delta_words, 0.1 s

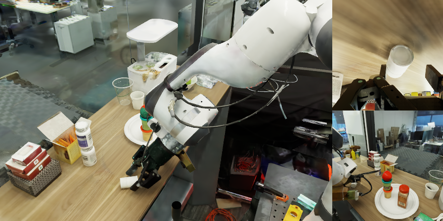R -107 668 583, -67 71 -22, 31 0 -95, 57. Camera 702, 0 57 82, 100 0 0

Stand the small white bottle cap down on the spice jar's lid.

R left 3 down 5 away 5 tipaway 0 close 1
